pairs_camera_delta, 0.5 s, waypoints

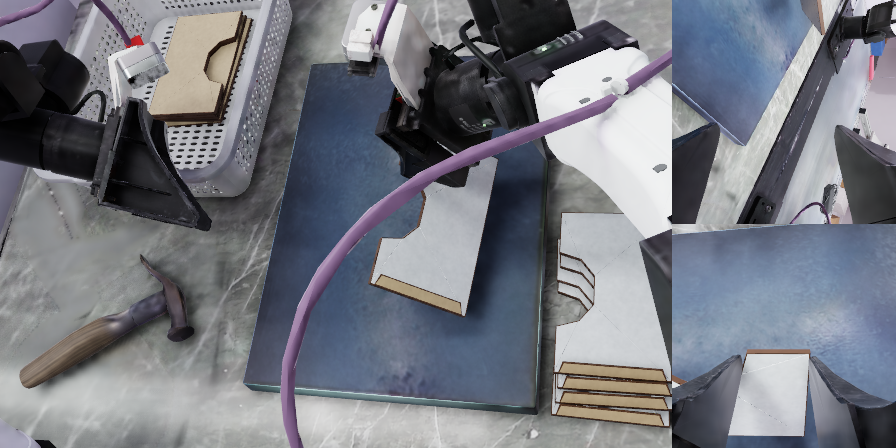R 74 -77 703, -61 10 79, 26 -91 31, 49. L -138 -12 719, 97 22 5, 7 -5 -100, 85. Camera 717, -30 -45 -84

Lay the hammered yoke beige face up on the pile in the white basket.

R: position x=-16 y=-35 z=-60 rotation rx=+9.4 ry=-17.0 rz=+11.3 grip=-43 | L: position x=+59 y=-45 z=-31 rotation rx=-12.0 ry=+7.8 rz=-9.5 grip=+1
